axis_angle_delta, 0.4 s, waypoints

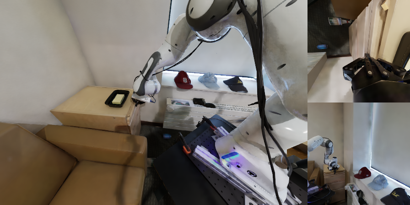R 639 188 -36, 22 27 -94, 55 76 34, 0. Camera 72 400 480, 63 -45 -63, -54 -84 5

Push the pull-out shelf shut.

position: 0.3 0.6 -1.1; rotation: 0.78 0.59 -0.20 1.3
